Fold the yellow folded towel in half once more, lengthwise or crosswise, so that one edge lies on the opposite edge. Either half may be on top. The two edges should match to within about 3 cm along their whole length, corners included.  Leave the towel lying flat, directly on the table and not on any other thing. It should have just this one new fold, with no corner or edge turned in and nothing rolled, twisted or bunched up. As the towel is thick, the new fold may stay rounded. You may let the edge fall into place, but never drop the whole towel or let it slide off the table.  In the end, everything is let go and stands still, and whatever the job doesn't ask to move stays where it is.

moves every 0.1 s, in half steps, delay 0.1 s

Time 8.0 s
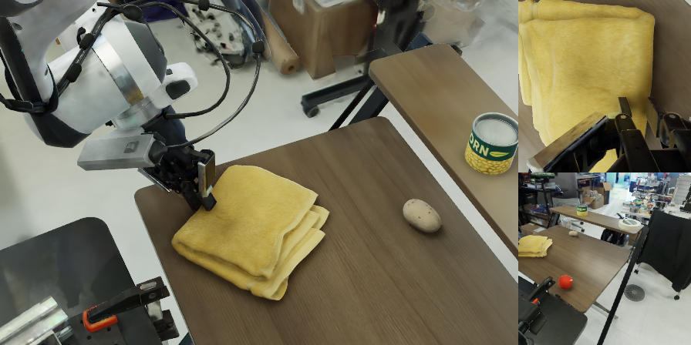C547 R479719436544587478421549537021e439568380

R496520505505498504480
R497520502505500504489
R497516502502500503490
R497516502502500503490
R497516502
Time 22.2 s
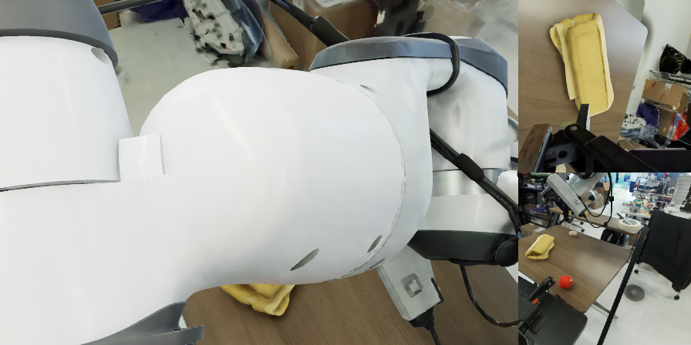C547 R522675399448569550450428548089e474564306

hold
hold
hold
hold
hold
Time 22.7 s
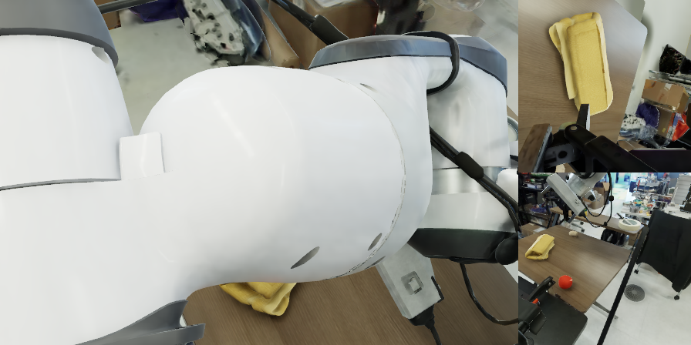C547 R522675400448569550450428548089e474564306

hold
hold
hold
hold
hold
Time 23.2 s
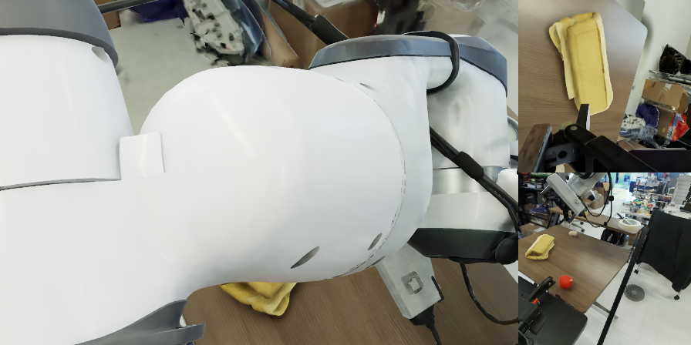C547 R522675400448569550450428548089e474564307

hold
hold
hold
hold
hold
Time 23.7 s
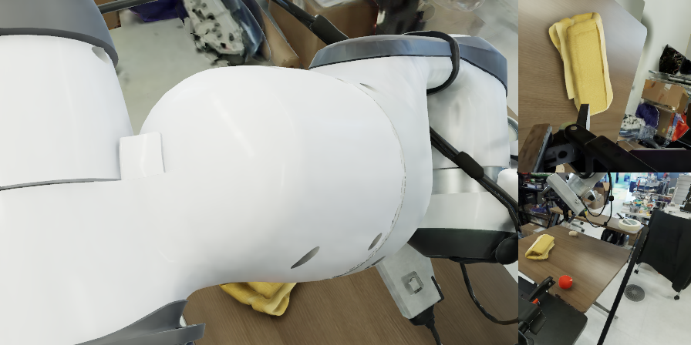C547 R522675399448569550450428548089e474564307

done
